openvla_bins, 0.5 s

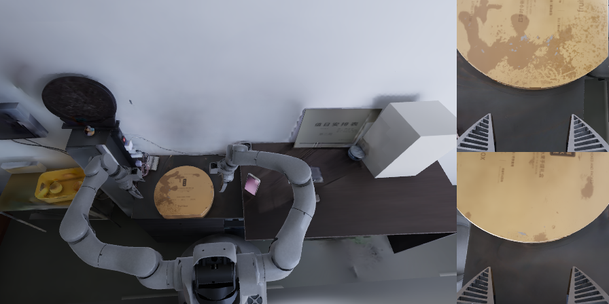R -43 176 1415, -23 53 82, -9 -85 52, 89. L -489 208 1397, 24 49 84, 8 85 -52, 87. Camera 1457, 0 -54 -84

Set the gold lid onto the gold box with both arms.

128 128 128 128 128 128 189 128 128 128 128 128 128 186
